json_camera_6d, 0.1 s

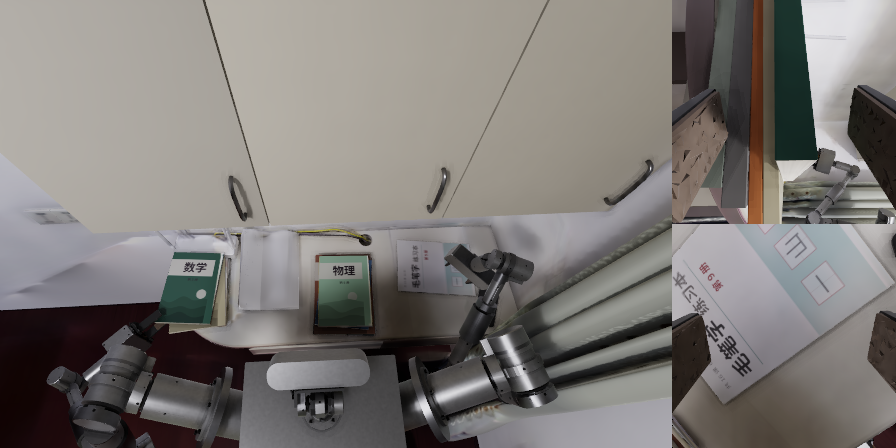R 410 158 1232, 1 23 97, 74 65 -17, 78. L -594 319 1252, 69 -62 38, 1 -51 -86, 59. Camera 1296, 1 -51 -86
{"right": {"position": [0.410, 0.158, 1.232], "rotation": [0.673, -0.722, 0.161, 0.740, 0.652, -0.165], "gripper": 0.078}, "left": {"position": [-0.594, 0.319, 1.252], "rotation": [-0.727, -0.595, 0.341, 0.014, -0.510, -0.860], "gripper": 0.059}}

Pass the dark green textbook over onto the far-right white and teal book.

{"right": {"position": [0.411, 0.156, 1.231], "rotation": [0.673, -0.722, 0.160, 0.739, 0.653, -0.166], "gripper": 0.077}, "left": {"position": [-0.594, 0.319, 1.252], "rotation": [-0.727, -0.595, 0.341, 0.014, -0.510, -0.860], "gripper": 0.017}}
